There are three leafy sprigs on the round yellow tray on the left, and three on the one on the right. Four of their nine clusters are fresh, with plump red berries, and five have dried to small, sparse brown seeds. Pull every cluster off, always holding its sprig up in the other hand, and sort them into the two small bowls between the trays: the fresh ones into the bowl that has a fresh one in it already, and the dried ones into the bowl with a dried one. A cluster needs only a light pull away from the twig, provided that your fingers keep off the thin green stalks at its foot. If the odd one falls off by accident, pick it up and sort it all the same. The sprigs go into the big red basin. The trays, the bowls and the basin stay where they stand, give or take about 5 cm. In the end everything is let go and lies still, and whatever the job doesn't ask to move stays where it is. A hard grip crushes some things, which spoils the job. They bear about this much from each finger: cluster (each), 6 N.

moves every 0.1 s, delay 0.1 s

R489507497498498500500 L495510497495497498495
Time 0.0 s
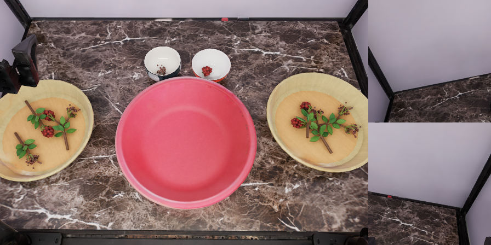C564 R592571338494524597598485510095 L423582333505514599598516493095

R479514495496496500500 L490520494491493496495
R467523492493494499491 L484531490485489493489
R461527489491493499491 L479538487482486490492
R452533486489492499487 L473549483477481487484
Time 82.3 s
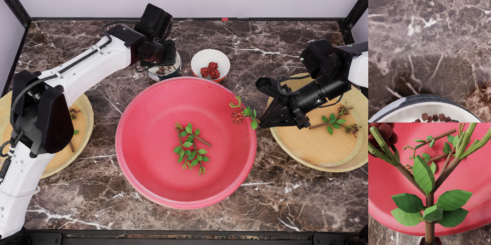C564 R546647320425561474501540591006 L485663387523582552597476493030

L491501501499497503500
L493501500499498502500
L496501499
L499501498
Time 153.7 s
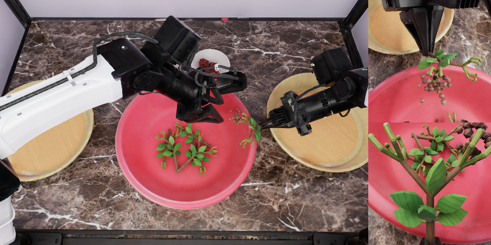C564 R546646319421561490469475592006 L520626319574567493492498400044

L503496496
L502502498
L500505501
L500505502
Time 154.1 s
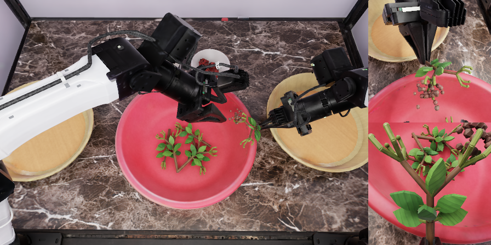C564 R546646319421561490469475592006 L520624318575565492491499400044

L500505501
L500505502
L500505501
L500505501
L500505501
L500505501
L500504501
L500504501
L500504501
L500504501
L500504501
L500504501
L500504501
L500503501
L499502501
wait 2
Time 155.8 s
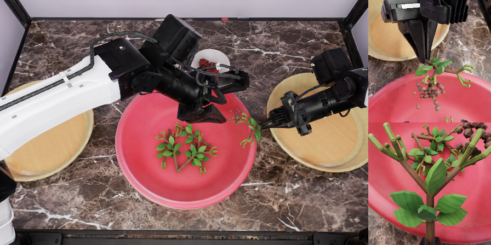C564 R546646319421561490469475592006 L521625318575566492491498400044

hold
L503503501500500500505
L507507501500500500505
L514514501
L520517501
L524516500
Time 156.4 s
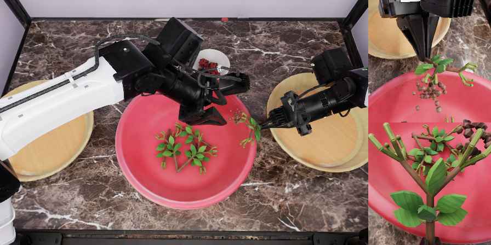C564 R546646319421561490469475592006 L522630318574567491491497400048

L525511500
L522502502503499497500
L519495504503499496500
L515488505504499495500
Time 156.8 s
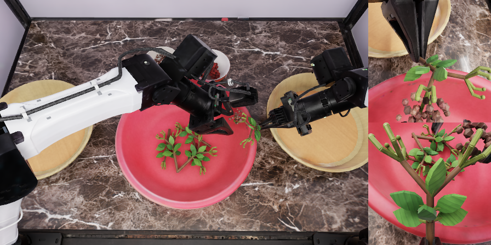C564 R546646319421561490469475592006 L526637316572569489490495401048

L511486505503499495500
L509486505503499495500
L508486504503499496500
L508487504503499496500
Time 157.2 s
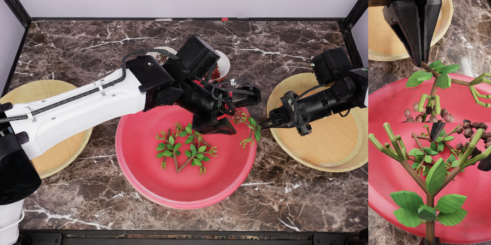C564 R546646319421561490469475592006 L528637317573568490490496401048

L507487503503499496500
L507488503502500496500
L505492501
L503494501501500499480
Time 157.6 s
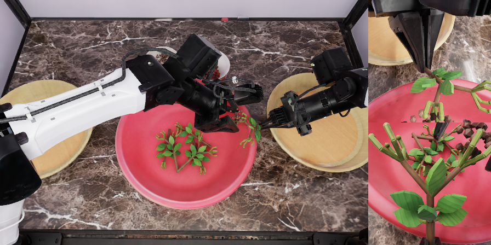C564 R546646319421561490469475592006 L529635318574567492491498400048

L501499500500500500480
L499502499499500501487
L499502498
L499502499
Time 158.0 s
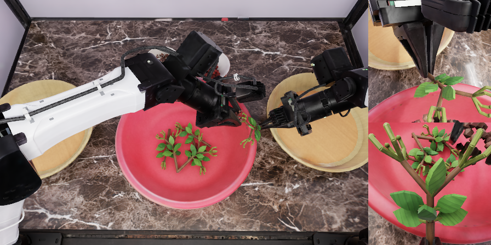C564 R546646319421561490469474592006 L530633318575566493491499400030

L499502499
L499502499
L499502499
L499502499
L499502499
L499502499
L499502499
L499502499
L499502499
L499502499
L499502499
L499502499
L499502499
L499502499
L499502499
L499502499
L499502499
L499502499
L499502499
L499502499
L499502499
L499502499
L499502499
L499502499
L499502499
hold
L499497499
L499493499
L497488500
L496482501
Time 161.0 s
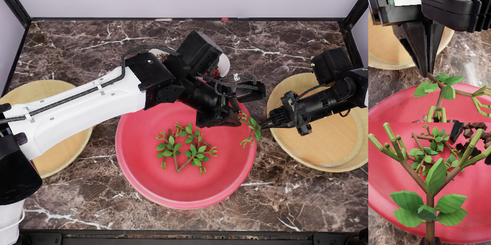C564 R546646319421561490469474592006 L530633318575566492491498400030

L492476502
L488471504
L477468508
R501502501 L467464511502500497500
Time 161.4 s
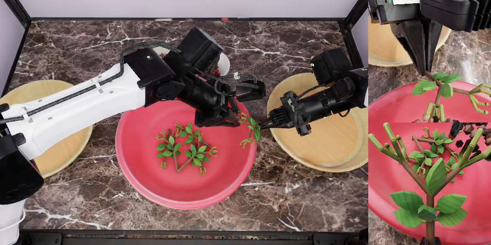C564 R545646318420560489468474591006 L529632317573568491491496400030

R501502501 L447469523502493499500
R501502501 L427475535503486501500
R496499501498503496495 L412483546504478504500
R489496502497506495495 L413489552506475504500
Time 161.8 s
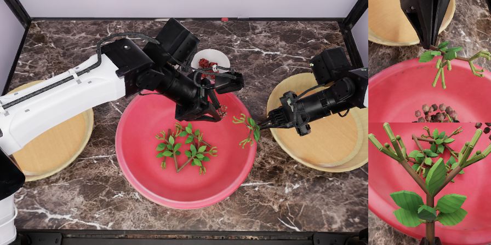C564 R546646319421561490468474591006 L511631324571571493501489401030

R473487506494514489495 L421496557506473506500
R458477511493520484495 L428500563506471507500
R444476516492527479495 L442501577506468508500
R441480521490533475495 L450502584506465509500
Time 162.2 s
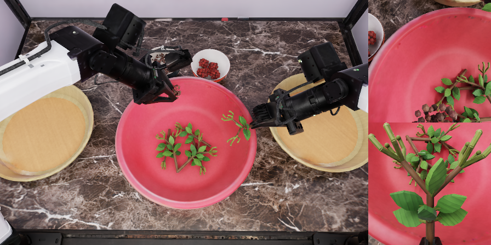C564 R535641319429571494475483595006 L488636340563577510528489405030

R448503522489535475495 L468502595506464509500
R456528521486536474495 L482505602506464509500
R471552515486532476495 L489515586504469510500
R480559511488528479495 L488524565502474510500
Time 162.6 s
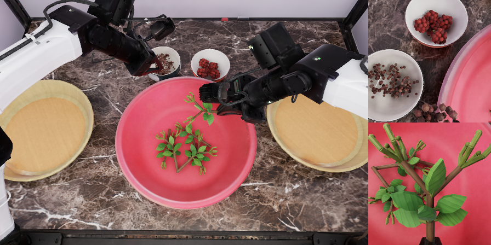C564 R517641324446584505499494600006 L482641367550581529556495418030

R483554510492523483495 L485528538501482509500
R481547511495520486495 L485526525501487507500
R478541511497516489495 L488521518503492505500
R478539509498514491495 L491520516504494503500
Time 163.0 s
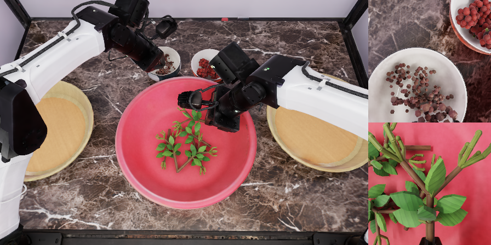C564 R513655326460592506516501599006 L481652373540586530565496424030

R483531507499511493495 L491520513503495503500
R487524506500508495495 L491520511502496504500
R491514506501505498495 L492509513504496503500
R492508505501503499495 L492502513505496502500
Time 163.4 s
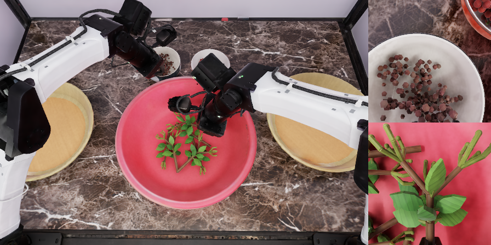C564 R510664327468595506525502597006 L480659372537588528567495426030

R493505504 L492500512505496502500
R493505503 L492500512504497502500
R494507502 L492500511504497502500
R495508501 L492499511504497502500
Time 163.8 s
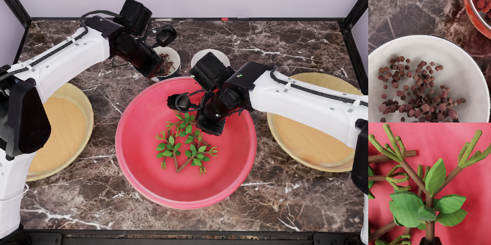C564 R509663328468594507527502596006 L480660373537588529567496426030

R495508500 L493499509504497502500
R496504500 L495499507503498501500
R496500501 L496500504
R498499502 L498498503
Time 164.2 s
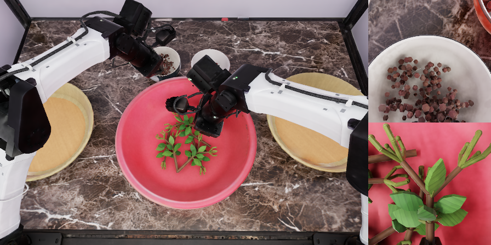C564 R508666327469595507527502596006 L478660375535588532568499427030

R498499502 L500497501
L501497500
L501497500
L501497500
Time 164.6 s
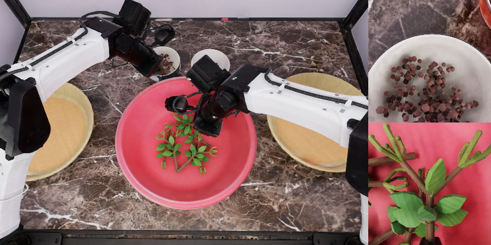C564 R508665328469595508527501596006 L478661375535588532569500427030

L501497500
L501497500
L501497500
L501497500
L500497500
L500497500
L500498500
L500497500
L500498500
L500498500
L500498500
R500500500500500500525 L500498500500500500508
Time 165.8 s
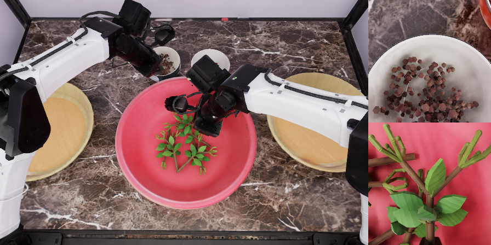C564 R508665328469595508527501596006 L478661375535588533569500427030

R500500500500500500525 L500498500500500500508
R501492500500500500521 L500491500500500500506
R500484500 L500484500
R504461498500501501500 L500464499
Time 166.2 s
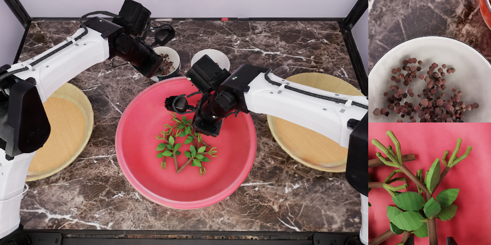C564 R507665328468595508527501596029 L478661375535588533569500427037

R509441494500502501500 L500445500
R524426486500507503500 L496432491502501498505
R537413480502511505500 L491433480502501497505
R551420475503515508508 L481458461500502497509
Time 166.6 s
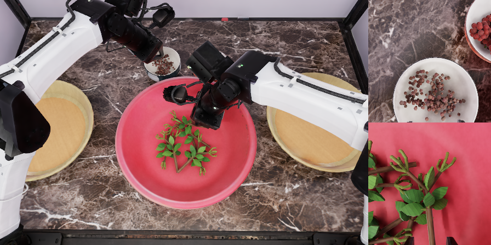C564 R508648328465593511530500595029 L478642376537585537569501427041

R561437474503518509508 L478464453502503495506
R560466475500517506514 L481468457505504493505
R551482484499516504510 L490466473510504490500
R534491492499512503510 L500472489511503491500
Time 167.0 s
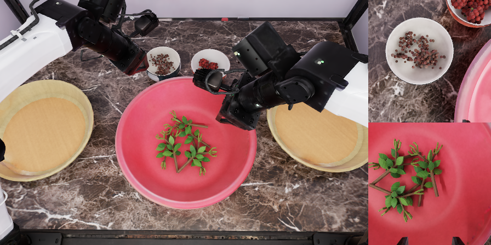C564 R522629320458588520542499591042 L470636361537587533569498427047

R525497494500509502500 L503482495508503493500
R517500497500506501500 L506489501506503495500
R512501499500504500500 L507492503504503496500
R509500501500503500500 L506491503504503496500
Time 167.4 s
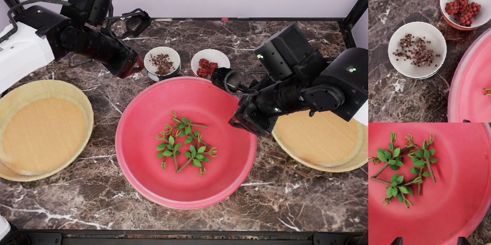C564 R527627318458588522548501588049 L468633358541583537568499427048

R508501502 L506490504504503497500
R508501502 L506490503504503497500
R508501501 L505490503504503497500
R507501501 L505491502503502498500
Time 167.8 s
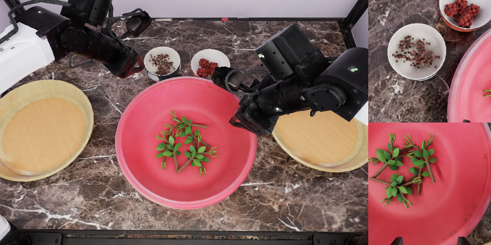C564 R528627318458588523549501587049 L469633358543582538568499426048

R505501499 L504492502503502498500
R502500499 L502494501
L502496501
L501498500
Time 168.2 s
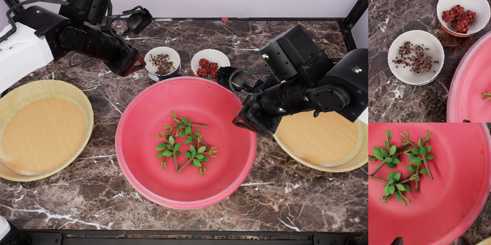C564 R530627318458588523550501586049 L470631359545581539566499425048

hold
hold
hold
hold
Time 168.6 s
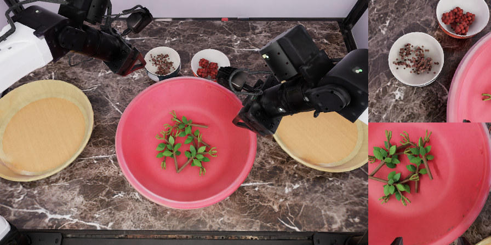C564 R530627318458588524550501586049 L470630359545580539566499425048

hold
hold
hold
hold
